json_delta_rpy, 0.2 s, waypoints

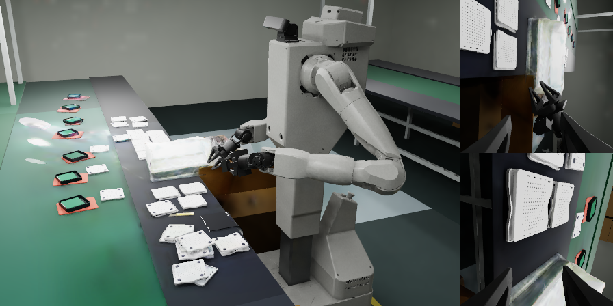R 369 -184 98, 81 13 -57, 57 9 82, 44. L 384 95 204, 35 -86 -36, 6 -36 93, 44. Camera 972 1695 876, -33 -88 -34, -94 35 0

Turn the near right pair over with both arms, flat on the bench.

{"done": true}
